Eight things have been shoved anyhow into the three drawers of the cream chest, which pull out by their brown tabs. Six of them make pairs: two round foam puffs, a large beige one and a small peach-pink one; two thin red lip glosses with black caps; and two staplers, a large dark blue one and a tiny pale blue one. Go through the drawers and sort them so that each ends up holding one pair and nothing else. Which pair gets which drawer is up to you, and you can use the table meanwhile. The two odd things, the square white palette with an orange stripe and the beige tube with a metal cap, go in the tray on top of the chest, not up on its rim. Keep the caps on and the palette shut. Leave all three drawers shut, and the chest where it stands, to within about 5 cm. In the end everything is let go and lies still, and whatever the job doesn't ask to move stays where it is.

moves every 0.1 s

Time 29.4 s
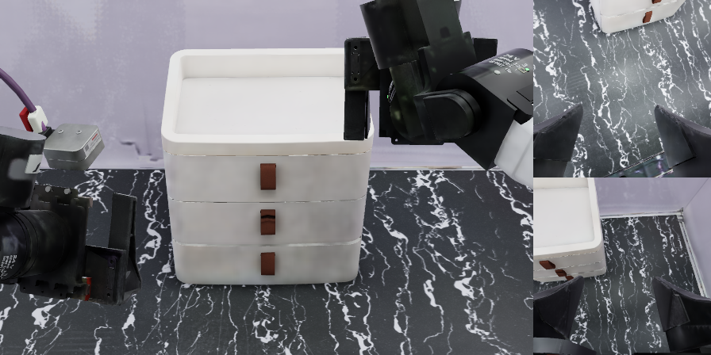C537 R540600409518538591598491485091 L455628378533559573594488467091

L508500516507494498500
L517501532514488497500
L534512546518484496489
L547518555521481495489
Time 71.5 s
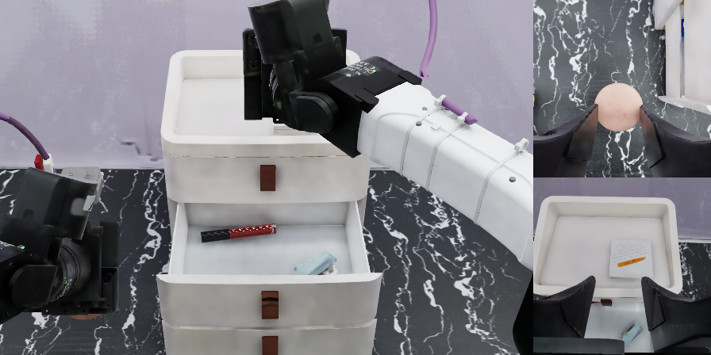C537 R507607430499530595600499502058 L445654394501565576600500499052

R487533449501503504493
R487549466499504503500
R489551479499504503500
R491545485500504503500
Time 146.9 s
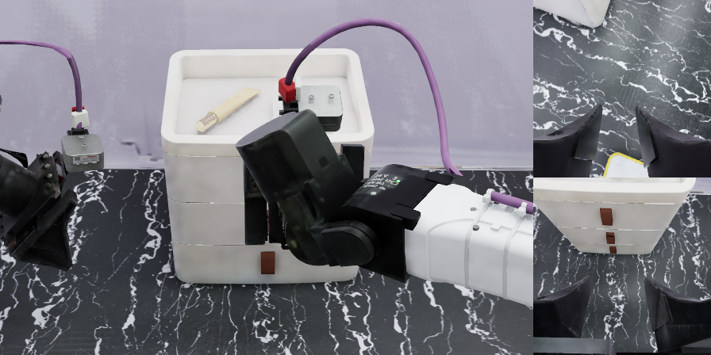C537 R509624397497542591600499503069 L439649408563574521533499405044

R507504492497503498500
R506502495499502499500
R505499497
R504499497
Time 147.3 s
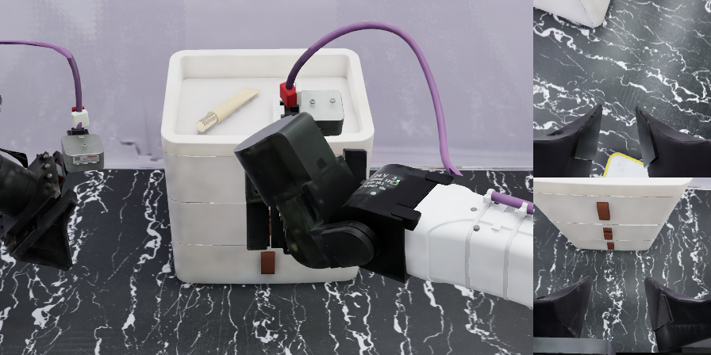C537 R510625396499543590600498502070 L439649408563574521533499405044

R504500497
R503499498
R502499498
R501499498
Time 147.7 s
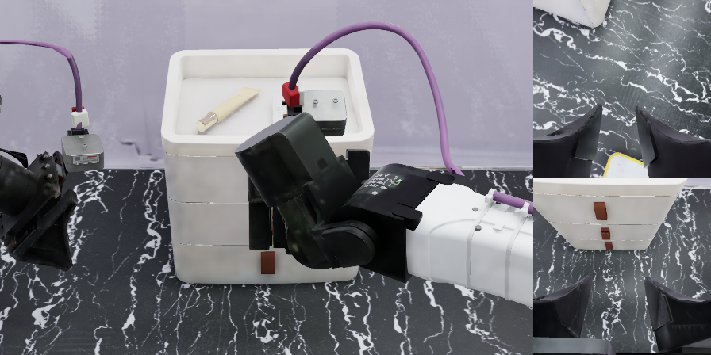C537 R511625396500543590600498501070 L439649408563574521533499405044

hold
R500502499
R500503499
R500504499
R500504499
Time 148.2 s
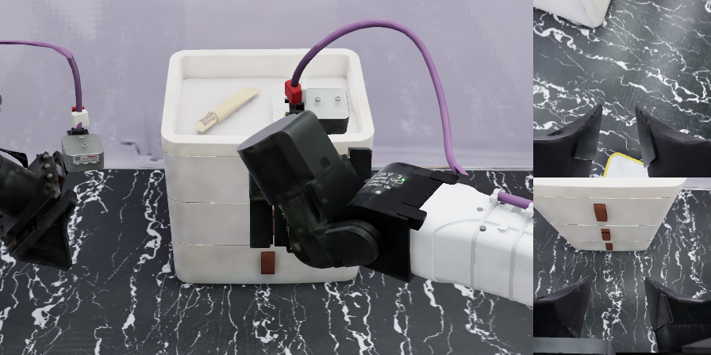C537 R511624396500542591600498501070 L439649408563574521533499405044

R500504499
R500503500
hold
hold
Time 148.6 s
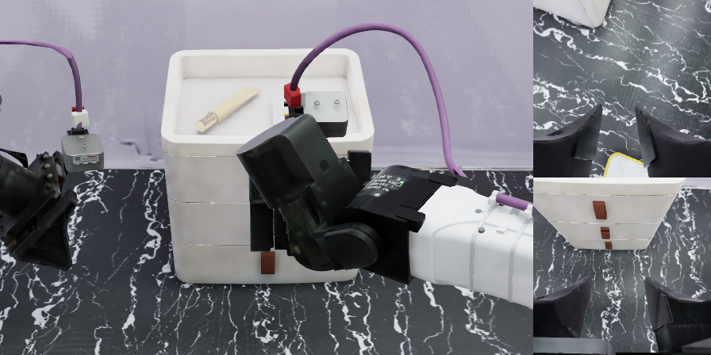C537 R511625396500543590600498501070 L439649408563574521533499405044

hold
hold
hold
hold
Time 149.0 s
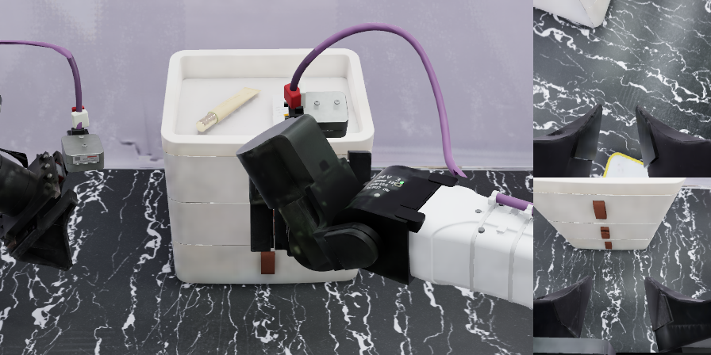C537 R511625396500543590600498501070 L439649408563574521533499405044

hold
hold
hold
hold
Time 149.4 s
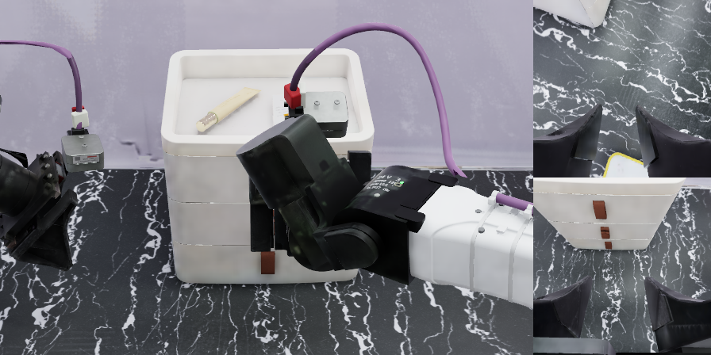C537 R511625396500543590600498501070 L439649408563574521533499405044

hold
hold
hold
hold
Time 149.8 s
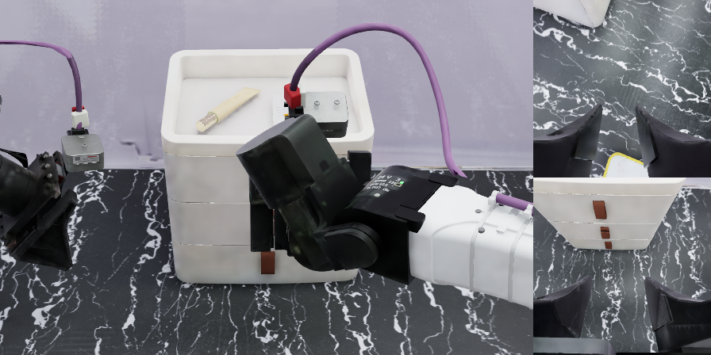C537 R511625396500543590600498501070 L439649408563574521533499405044

done
